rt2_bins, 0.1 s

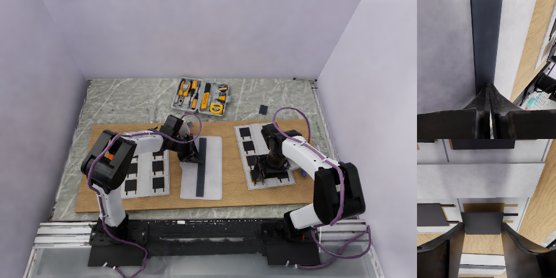R 215 -212 47, -1 0 -100, -99 -13 1, 43. L 280 18 33, 8 -71 -70, 3 -70 71, 0. Camera -164 10 964, 50 -2 -86, -1 -100 2

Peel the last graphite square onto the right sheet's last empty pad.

0 128 128 128 128 128 128 159 128 128 128 128 128 128 255
